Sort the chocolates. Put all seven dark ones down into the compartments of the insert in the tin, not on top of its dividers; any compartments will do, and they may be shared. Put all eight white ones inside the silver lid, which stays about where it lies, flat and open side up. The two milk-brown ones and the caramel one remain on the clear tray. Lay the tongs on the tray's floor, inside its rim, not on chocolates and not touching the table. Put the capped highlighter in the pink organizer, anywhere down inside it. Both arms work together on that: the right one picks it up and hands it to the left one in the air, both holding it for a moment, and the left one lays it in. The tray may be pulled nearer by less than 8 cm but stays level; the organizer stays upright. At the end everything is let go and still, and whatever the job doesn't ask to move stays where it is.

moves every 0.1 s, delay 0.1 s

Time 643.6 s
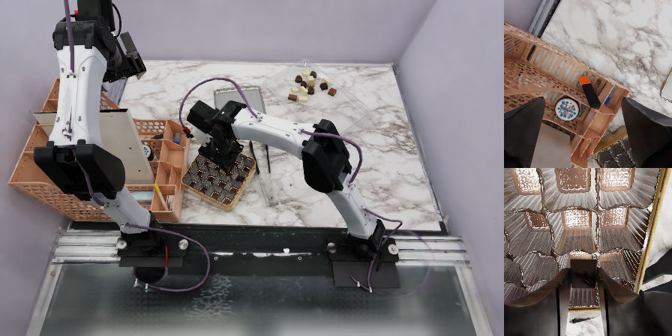C561 R483696363475596513549501587027 L410642400469577556588500548086

R501504498499500499514
R500501499500500499509
R499500500500500500508
hold
hold
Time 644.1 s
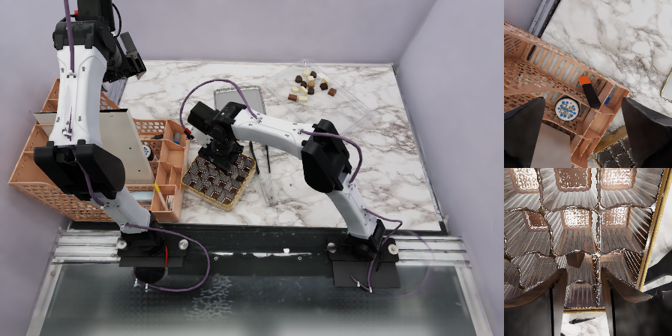C561 R483697363476596512549501587035 L410642400469577556588500548086

hold
hold
R499483501502500504500
R498465502504500507500
R505451514508502512500
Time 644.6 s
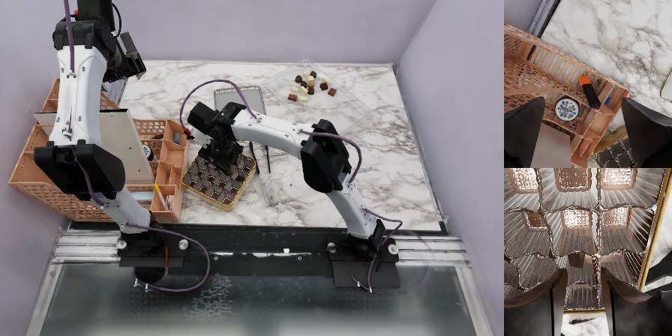C561 R483698363476596512549501587035 L410642400469577556588500548086

R511437527511504516500
R523441548514508518500
R533455567515511517500
R539476576514512514500
R539489578513512512500
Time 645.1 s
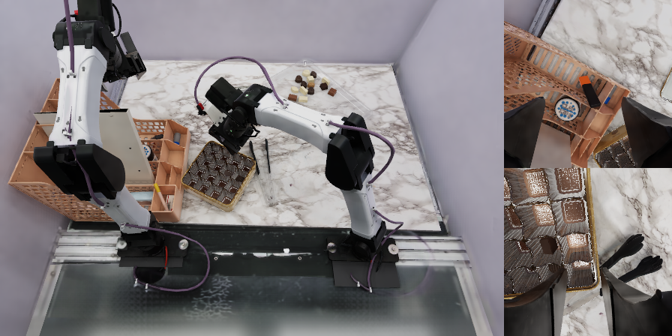C561 R491684376465590525557500582035 L410642400469577556588500548086

R535492576514511512505
R532487575515510513505
R531483576517509514505
R530482577517509514500
R532487578517510514500
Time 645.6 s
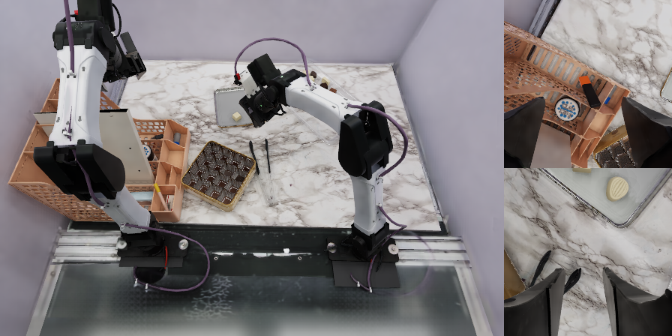C561 R510686404463583542571496570040 L410642400469577556588500548086

R532492578516510513500
R531500578515510512500
R531503579514510511500
R530498581516510512500
R529489584518510513500
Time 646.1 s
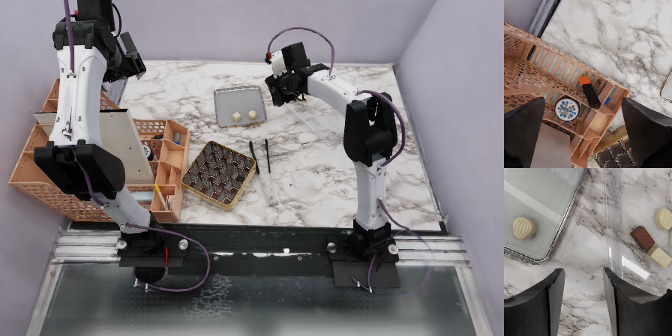C561 R528691431464573558583496556040 L410642400469577556588500548086

R528485582519509513500
R526484579518509513500
R524486571517509512500
R521487564515509511500
R517486553513508510500
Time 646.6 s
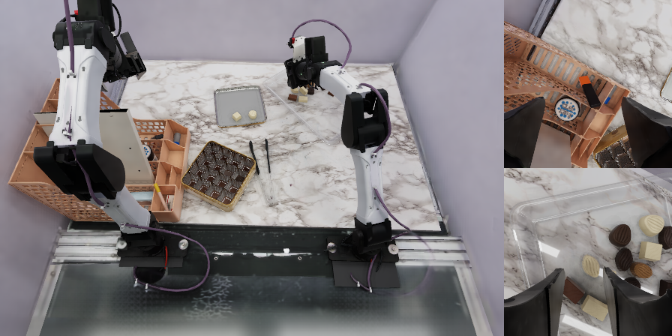C561 R543695458467560573590497543040 L410642400469577556588500548086

R513484546512506509500
R508482535510504508500
R505481527508503507500
R500481518507502506500
R498482510505501505500
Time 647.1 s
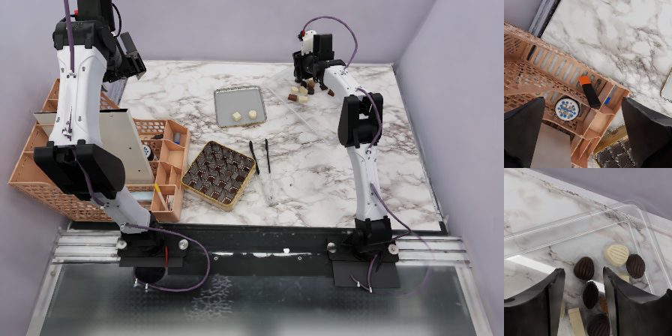C561 R550697472470552580593498536040 L410642400469577556588500548086

R496484505504501504500
R496484505504501504500
R497484505504501504500
R497484505504501504500
R497485505504500503500
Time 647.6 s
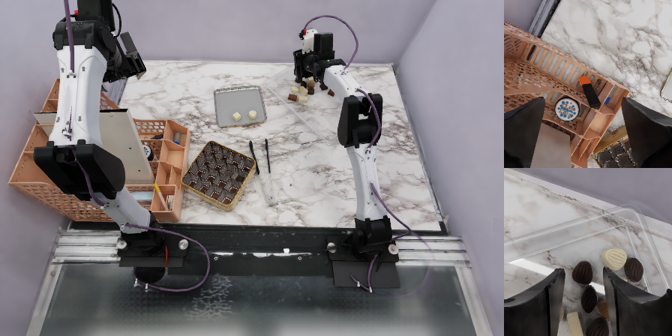C561 R550697472469551581593499536040 L410642400469577556588500548086

R497485505504500503500
R498487504503500502500
R499489503503500501500
R500492502
R500496500
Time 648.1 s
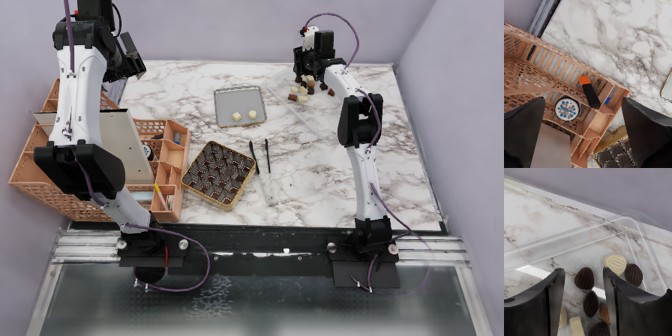C561 R549694474468547582594501535040 L410642400469577556588500548086

R500498499
R500498499
R500498499
R501498499
R501498499
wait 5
R501511498498500500500
R501524497496500499500
R501533497494500499500
R501540496493500499500
R501542497493500499500
